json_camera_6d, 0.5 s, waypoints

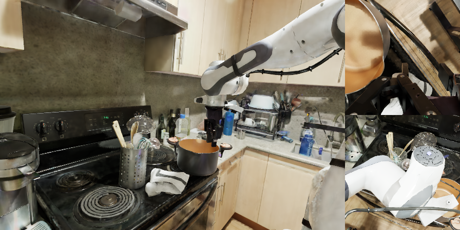R 173 122 807, -4 98 22, 21 22 -95, 48. Camera 515, 7 -98 -18
{"arm": {"position": [0.173, 0.122, 0.807], "rotation": [0.977, -0.007, 0.215, 0.212, 0.219, -0.953], "gripper": 0.048}}

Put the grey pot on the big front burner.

{"arm": {"position": [0.196, 0.140, 0.896], "rotation": [0.879, -0.027, 0.477, 0.473, 0.188, -0.861], "gripper": 0.048}}
